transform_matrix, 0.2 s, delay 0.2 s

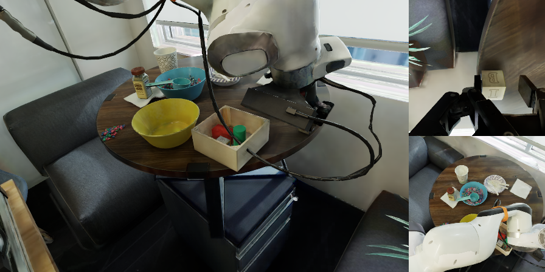R 706 -371 34, 40 1 -92, 1 100 2, 51. Camera 230 -574 386, 51 61 -61, 71 -70 -12
matrix: -0.915 0.015 0.403 0.706 0.021 1.000 0.011 -0.371 -0.403 0.019 -0.915 0.034; gripper: 0.051

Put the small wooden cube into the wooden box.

matrix: -0.907 0.032 0.421 0.725 0.030 0.999 -0.012 -0.377 -0.421 0.002 -0.907 0.020; gripper: 0.050
